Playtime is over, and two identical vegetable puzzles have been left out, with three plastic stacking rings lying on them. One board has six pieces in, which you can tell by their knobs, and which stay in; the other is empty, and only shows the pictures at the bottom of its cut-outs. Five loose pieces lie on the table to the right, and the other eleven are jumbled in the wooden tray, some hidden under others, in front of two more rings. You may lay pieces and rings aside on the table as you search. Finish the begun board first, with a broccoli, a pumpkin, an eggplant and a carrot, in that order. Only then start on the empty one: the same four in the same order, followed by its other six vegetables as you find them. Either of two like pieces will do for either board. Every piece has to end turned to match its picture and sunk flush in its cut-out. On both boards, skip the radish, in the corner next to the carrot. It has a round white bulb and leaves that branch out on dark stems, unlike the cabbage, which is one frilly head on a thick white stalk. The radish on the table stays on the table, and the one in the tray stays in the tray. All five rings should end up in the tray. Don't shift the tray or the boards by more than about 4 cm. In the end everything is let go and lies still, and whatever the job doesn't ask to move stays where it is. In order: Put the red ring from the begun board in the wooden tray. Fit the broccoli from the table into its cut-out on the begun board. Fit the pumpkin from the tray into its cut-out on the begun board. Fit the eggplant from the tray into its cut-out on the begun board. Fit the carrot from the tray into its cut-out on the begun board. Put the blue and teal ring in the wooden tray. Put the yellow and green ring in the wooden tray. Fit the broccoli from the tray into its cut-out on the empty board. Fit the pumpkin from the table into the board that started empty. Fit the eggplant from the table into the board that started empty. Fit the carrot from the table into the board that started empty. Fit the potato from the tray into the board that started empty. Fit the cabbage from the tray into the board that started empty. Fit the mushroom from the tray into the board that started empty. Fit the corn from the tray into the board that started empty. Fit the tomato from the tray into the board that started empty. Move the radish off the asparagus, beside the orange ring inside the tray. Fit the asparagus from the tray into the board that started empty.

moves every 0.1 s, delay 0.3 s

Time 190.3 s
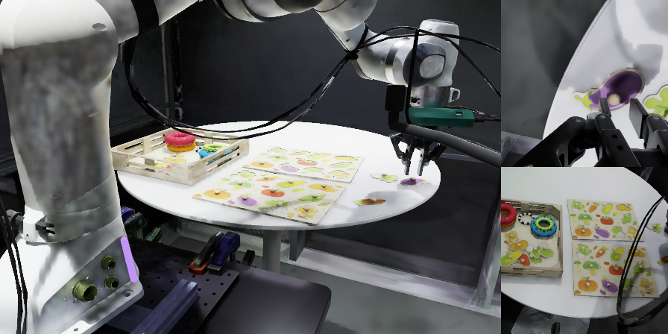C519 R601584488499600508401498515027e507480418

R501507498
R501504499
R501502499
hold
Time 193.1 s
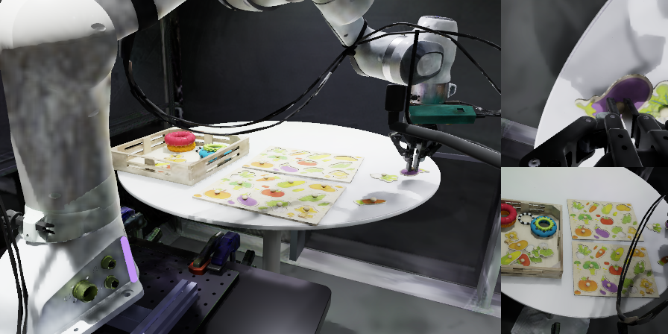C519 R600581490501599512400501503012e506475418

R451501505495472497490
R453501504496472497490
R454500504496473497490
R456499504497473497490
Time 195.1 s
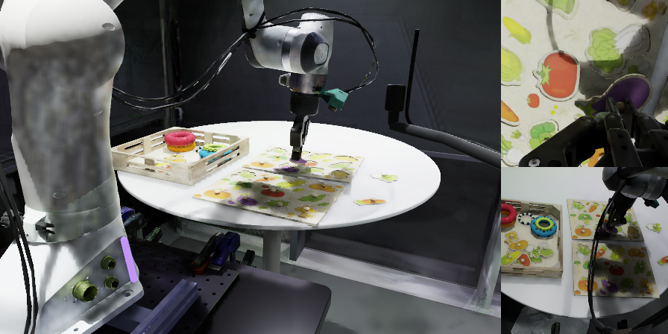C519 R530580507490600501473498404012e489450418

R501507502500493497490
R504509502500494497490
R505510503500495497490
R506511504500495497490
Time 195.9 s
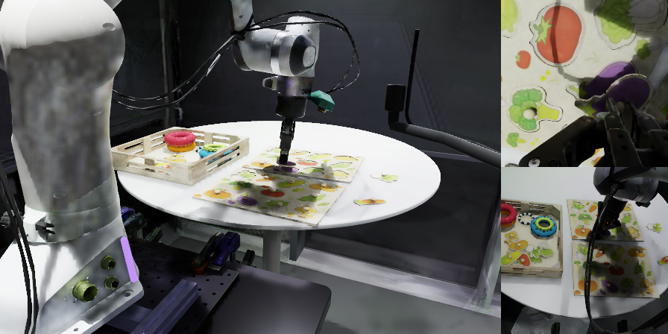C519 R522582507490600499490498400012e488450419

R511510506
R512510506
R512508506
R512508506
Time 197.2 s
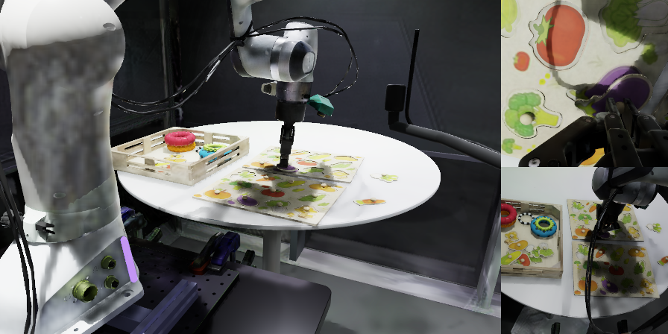C519 R523586508492600499492499400012e488451420

hold
R499499499
R499499498
R499499498
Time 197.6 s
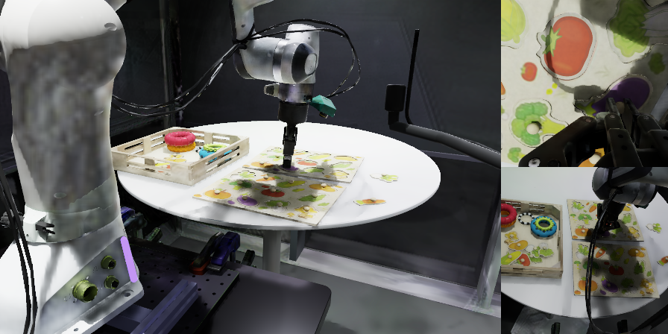C519 R525587509493600499492499400012e489453421

R499499497
R499499498
R499499498
R499499498
R499499498
R499499498
R499498498
R499498498
R499498498
R499498498
R500500499
R500501500
hold
R501501501
R501501502
R501501502
R501501503
R502501503
R502501503
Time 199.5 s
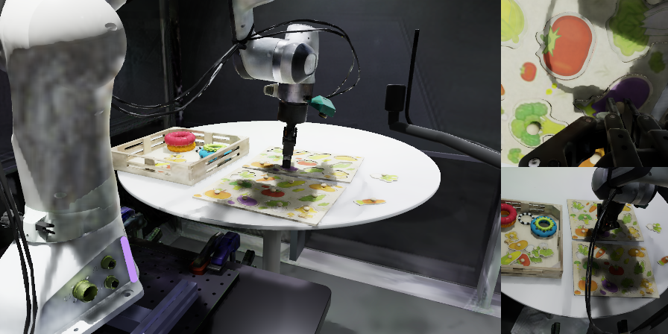C519 R525587509493600499491498400012e489453421

R502501504
R502501504
R502501504
R501502503
R500503503
R499503501
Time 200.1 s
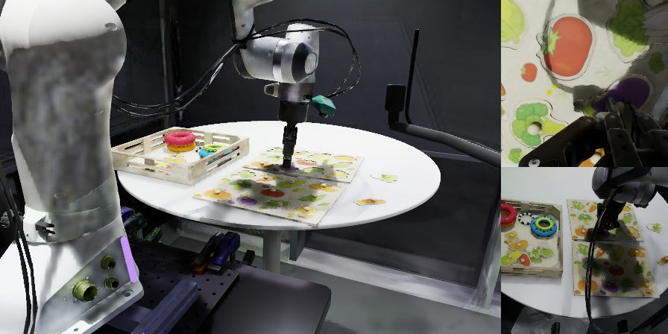C519 R525586509493600499491498400012e489453421

R499503500
R499503500
R499503500
R499503500
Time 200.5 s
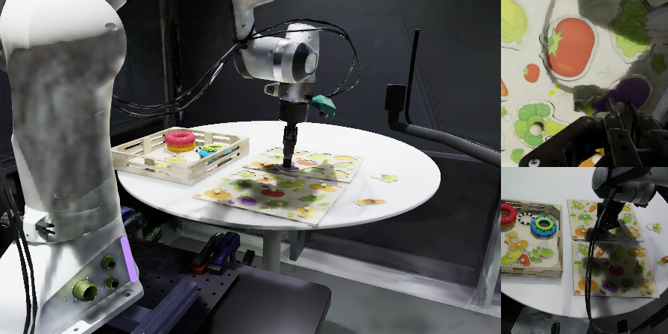C519 R525586510493600499491498400012e489453421

R499503500
R499503500
R499502500
R499502500
R499502500
R499502500
R499502500
R499502500
R499502500
R499502500
R499502500
R499499500
R499495500
R499493500
R499492500
R498492497
R497493495
R497493495
R497493495
R497493495
R497493495
R497493495
R497493495
R498493496
R500492498
R501494500
R501496501
hold
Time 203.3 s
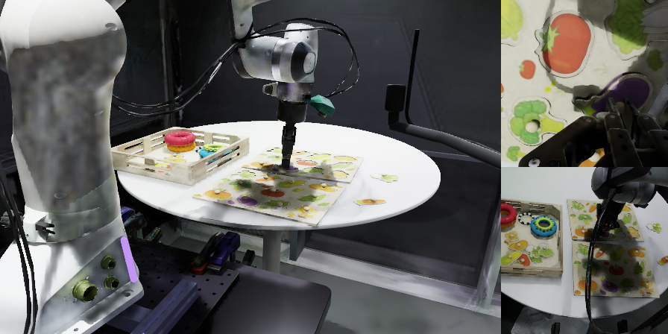C519 R524586508493600498492498400012e488452421

hold
R500502501
R499502502
R499502502
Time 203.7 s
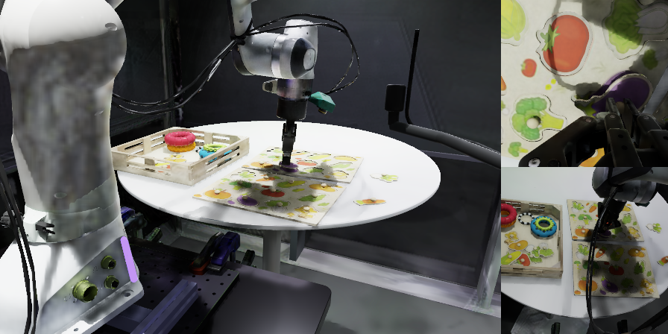C519 R524584508493600499492498400012e488451420

R499502503
R500502502
R500502502
R500502502
R500502502
R500502502
R501502502
R501501502
R501501502
R501500502
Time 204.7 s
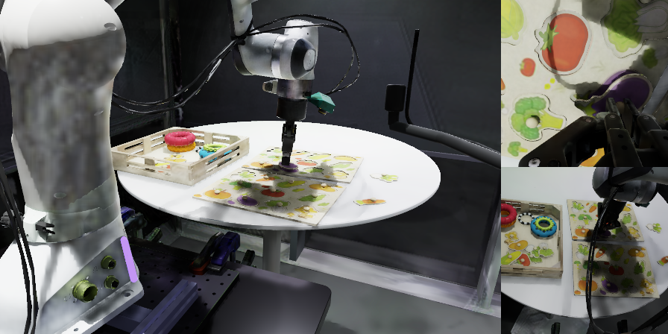C519 R524584508493600499491498400012e488451420

R501500502
R501499502
R501501501
R501504501
R500505501
R500505501
R501505501
R501504501
R502502501
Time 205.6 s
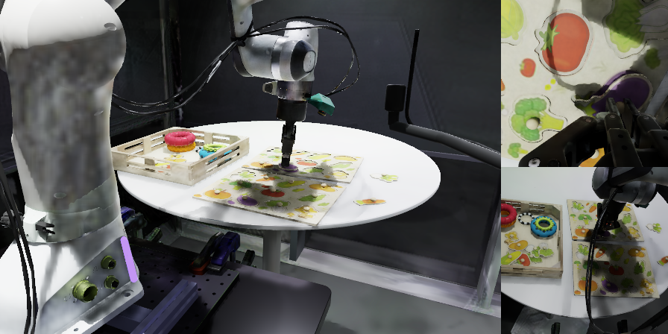C519 R524585508492600499491498400012e488452420

R502501501
hold
hold
hold
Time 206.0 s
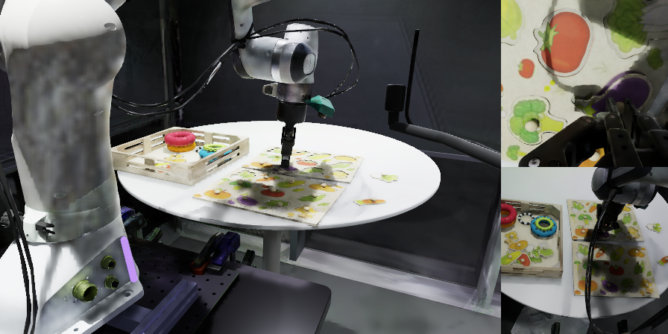C519 R524586509492600499491499400012e489452420

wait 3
R502501499
R503500499
R503500500
R504500500
R504500500
R503500500
R503500500
R502500499
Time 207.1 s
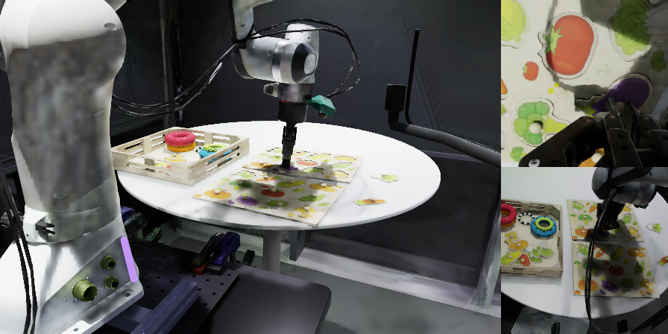C519 R524586509492600500491499400012e489453421

R502500499
R502500499
R502500499
R501500498
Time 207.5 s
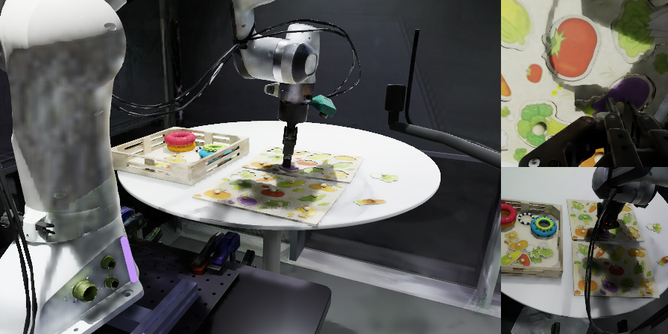C519 R525586510492600500490499400012e489453421

R500500497
R500501496
R499502496
R499502495
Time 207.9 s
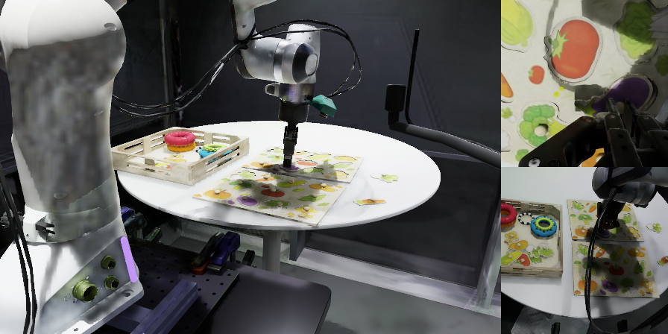C519 R525586510492600500490500400012e489454421

R499502495
R499502495
R499502495
R499502495
R499502495
R499502495
R499502495
R499502495
R499499495
R499495495
R499494496
R500492497
R498492496
R497492495
R497492495
R497492496
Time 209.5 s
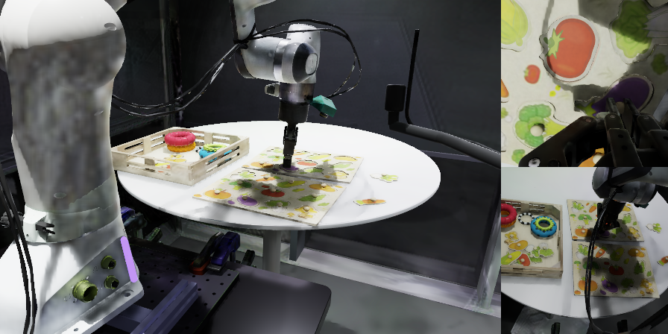C519 R525586509492600499490498400012e489453421

R497492496
R497492496
R497492496
R497492496
R498493497
R499493498
R501495500
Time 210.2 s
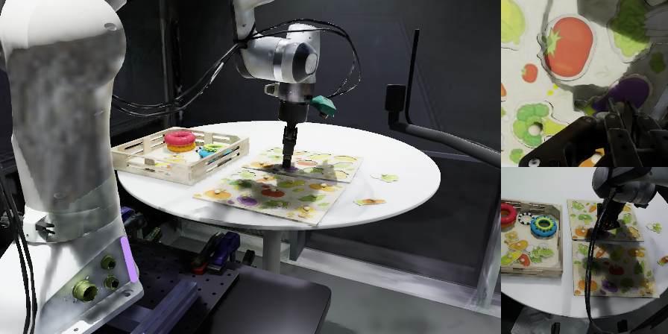C519 R524586509492600498491498400012e489453421

R501497501
R501500502
R501502502
R501503502
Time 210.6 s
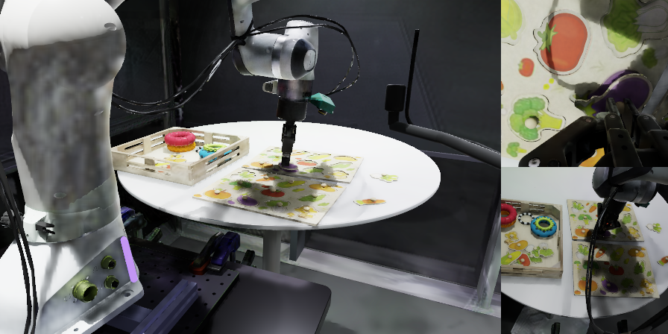C519 R524584508492600498491498400012e488451420

R502503502
R501502502
R501502502
R500502502
R500502502
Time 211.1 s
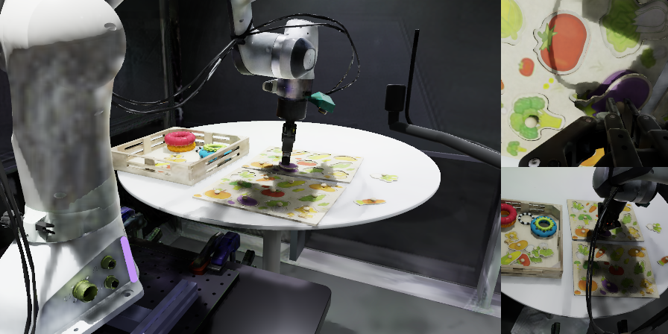C519 R524584508493600499491498400012e488451420

R500502502
R500502502
R500502502
R500502502
R500501502
hold
R501500502
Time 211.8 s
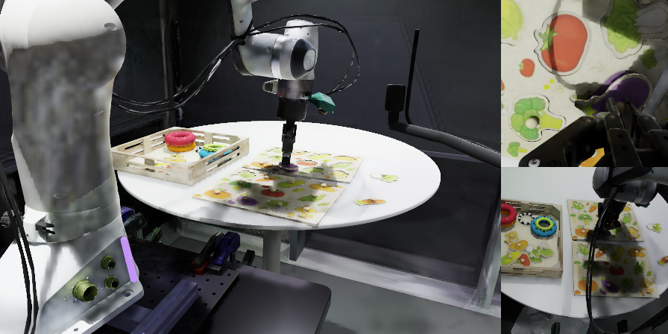C519 R524584508493600499491498400012e488451420

R501499502
R501499502
R501501502500501501490
R501504502
R500505501
R500505501
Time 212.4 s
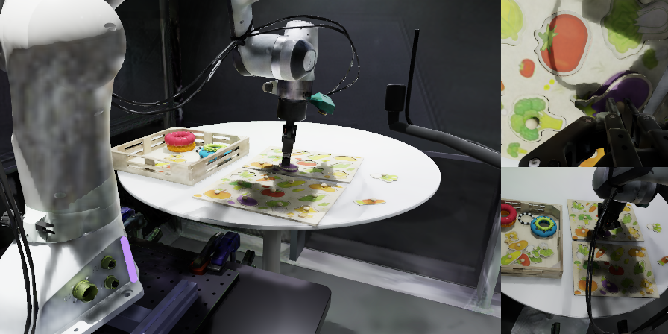C519 R524585508493600499491498400012e488451420

R500504501
R500503501
R500502500
hold
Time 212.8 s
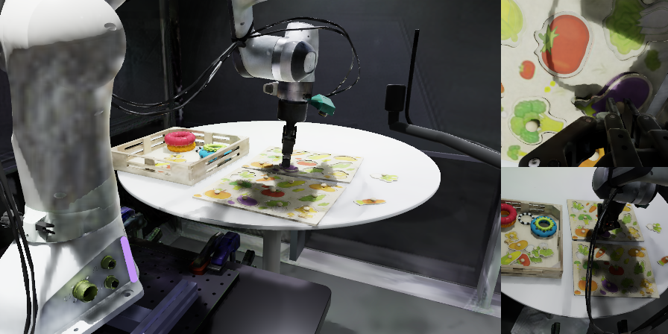C519 R524586508492600499491498400012e489452420

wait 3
R501501501
R502501502
R502501502
R502500503
R502500502
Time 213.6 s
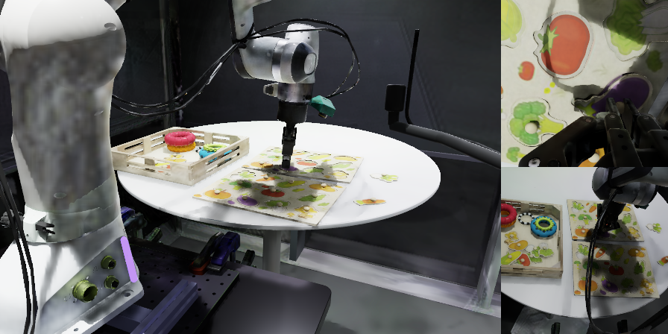C519 R524586508492600499491498400012e489453421

R502500502
hold
R501500501
hold
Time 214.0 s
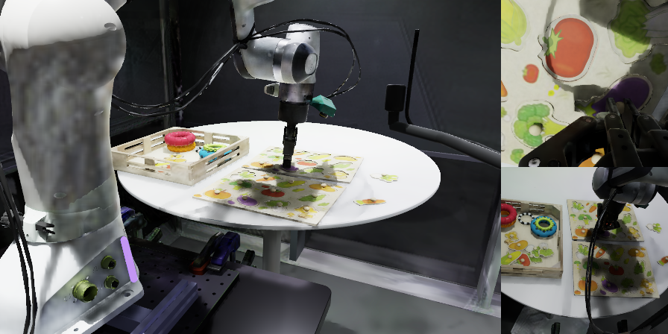C519 R525586509492600499491499400012e489453421

R500500501
hold
hold
R498501499
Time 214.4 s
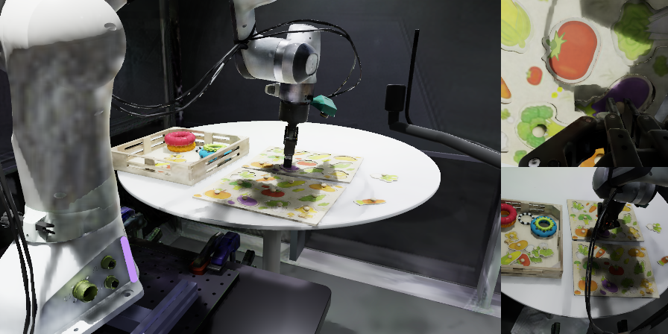C519 R526586510492600500490499400012e489454421

R498501498
R497501497
R497502496
R497502496
R497502497
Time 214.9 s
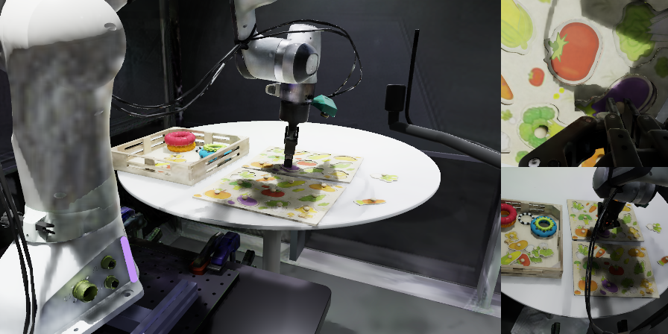C519 R526586510492600500490499400012e489454421

R497502497
R497502497
R497502497
R497502497
R497502497
R497502497
R498498497
R498495497
R498494497
R498492497
R496492496
R493492495
R493492495
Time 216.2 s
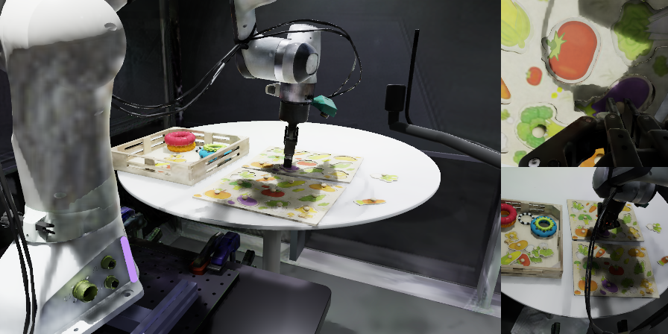C519 R526586510492600499490498400012e489454421

R494492495
R494492495
R494492495
R494492495
R494492495
R495493495
R497493497
R500494499
R501496501
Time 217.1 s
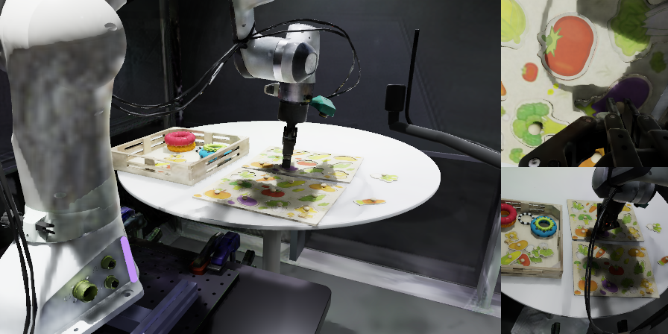C519 R524586509492600498491497400012e489453421

R502499502
R502501502
R502502502
R501503502
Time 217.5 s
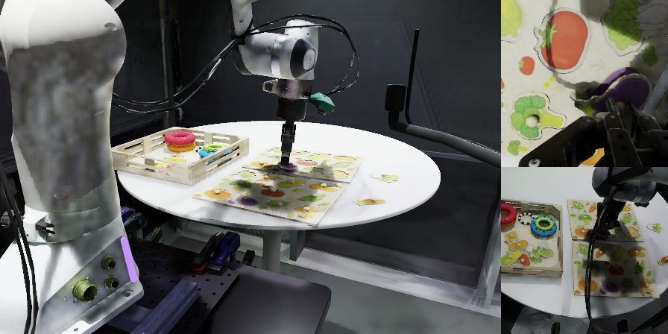C519 R523584508492600498491497400012e488451420

R502502502
R502502502
R501502502
R501502502
R500503502
R500503501
R500502501
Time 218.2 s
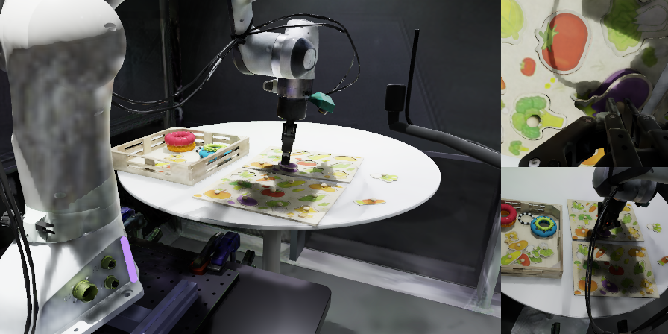C519 R524584508492600499490498400012e488451420

hold
hold
hold
hold
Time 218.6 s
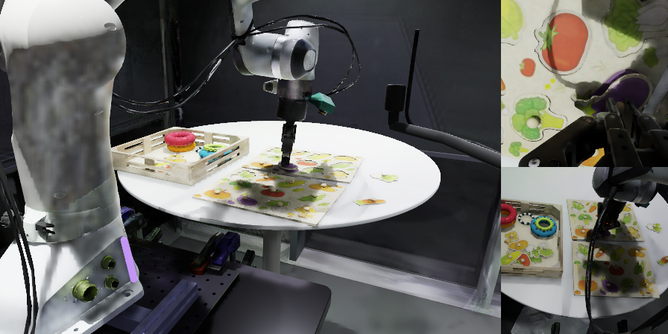C519 R524584508492600499490498400012e488451420

R501502501
R501504502
R501505502
R501505501
R502505501
R502504501
R502502501
R503501501
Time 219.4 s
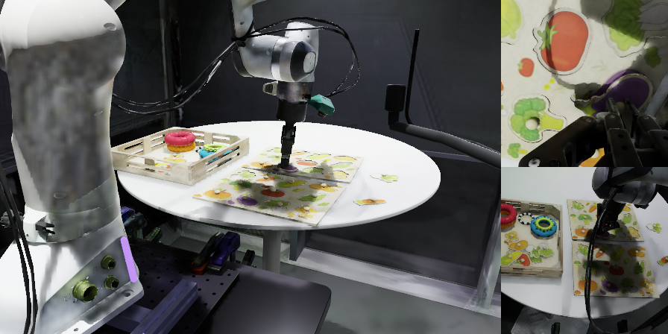C519 R523586508491600499490498401012e489452420

R503501501
R503501501
R503501501
R503501501
R503500501
R502500500
hold
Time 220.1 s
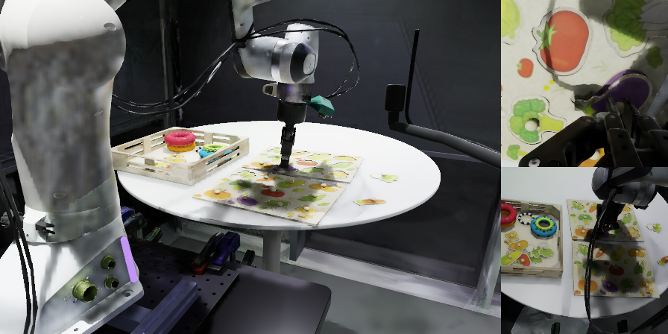C519 R523586508491600499490498401012e489452420

hold
hold
R502500499
R504501499
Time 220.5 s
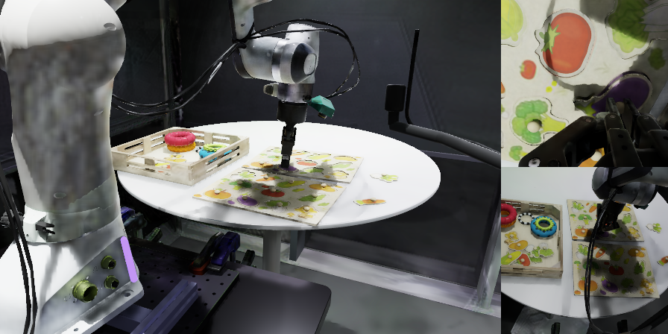C519 R524586509491600500490499401012e489453421

R504501500
R503501500
R502501501
R501500501
R501500501
hold
R501500500
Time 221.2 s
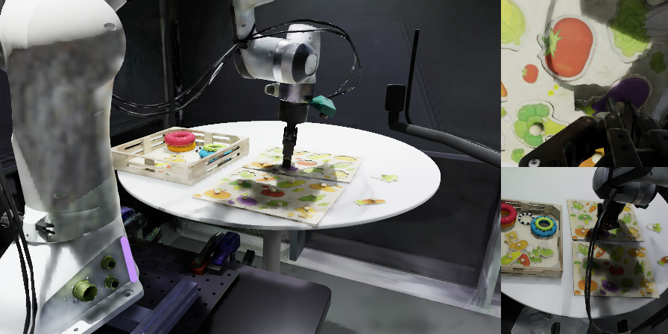C519 R525586509492600500490499401012e489453421

R500500500
hold
hold
R499501499
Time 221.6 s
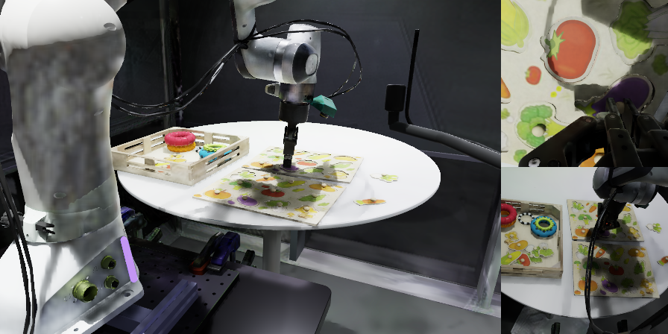C519 R525586510492600500490499401012e489453421

R499501499
R498502498
R498502498
R498502498
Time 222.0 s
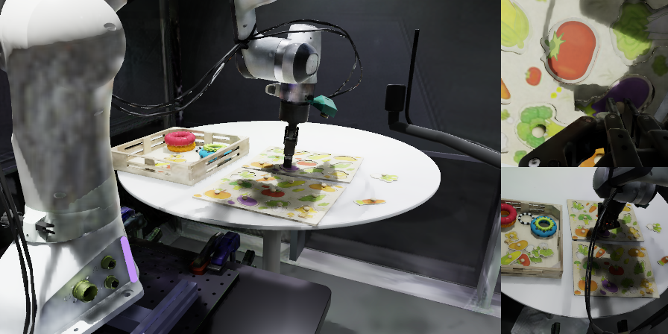C519 R525586510492600499490499401012e489454421

R498502498
R498502498
R498502498
R498502498
R498502498
R498502498
R498502498
R498498498500498500490
R498495498500497500490
R498494498500497500490
R498492498
R497492496
R495492495
R495492495
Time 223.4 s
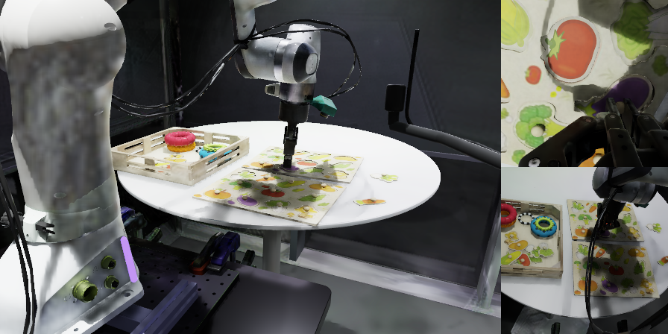C519 R525587510492600499491498400012e489454421

R495492495
R496492495
R496492494
R497492495
R498493496
R499494498
R499497499
hold
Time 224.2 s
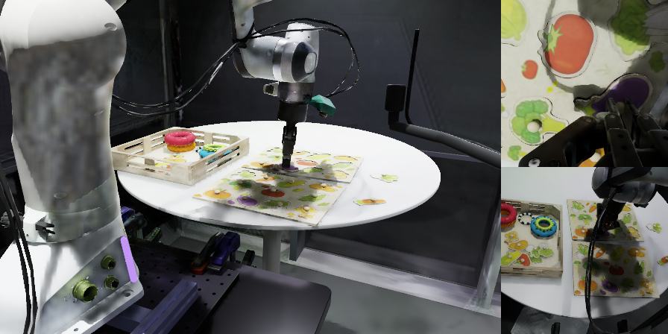C519 R524586509492600498493498400012e489453421

hold
R501502501
R501502502
R501501502
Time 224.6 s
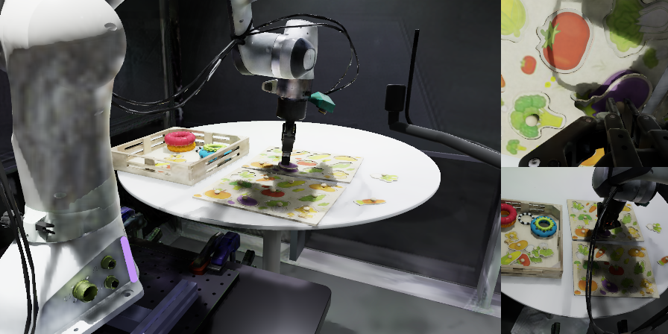C519 R524584508493600498493498400012e488451420

R500501503
R499502503
R499502503
R500502503
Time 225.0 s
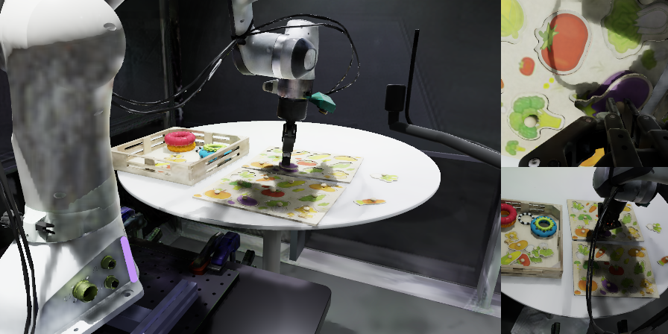C519 R524584508492600498493498400012e488451420

R500502502
R501502502
R501502502
R501502502
R501501502
R501500503
R501500503
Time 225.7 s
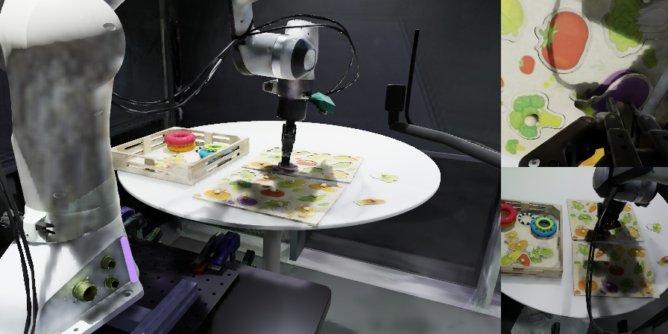C519 R524584508492600498493498400012e488451420

R501500502
R501500502
hold
hold
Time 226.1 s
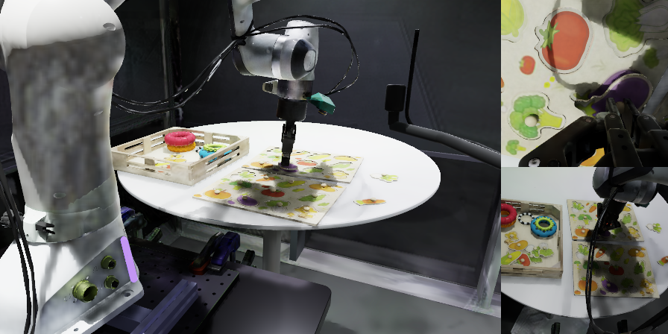C519 R524585508492600499493498400012e488451420

hold
hold
hold
R500502500
R500504500
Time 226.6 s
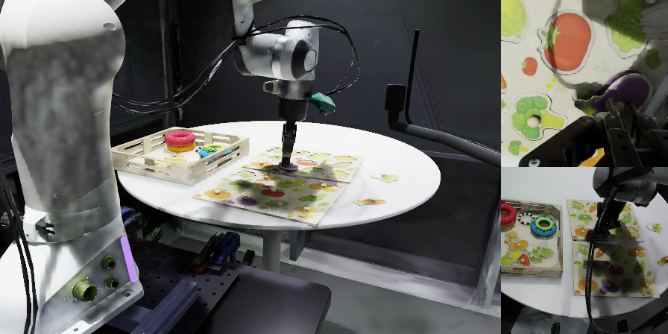C519 R524585508492600499493499400012e489452420

R500504500
R500505500
R501504500
R501503500
R501502500
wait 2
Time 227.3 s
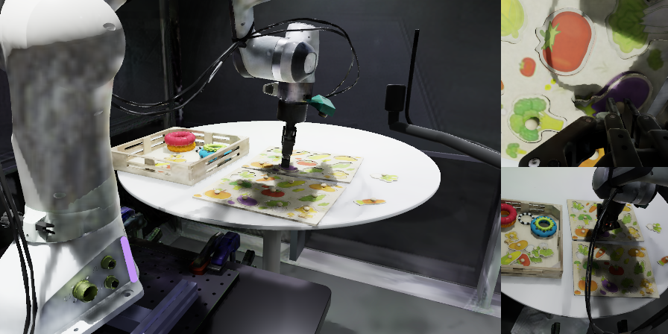C519 R524586508491600499493498400012e489452420

hold
R503501500
R504501500
R504501500
R504501501
R504501501
R504501501
R503501500
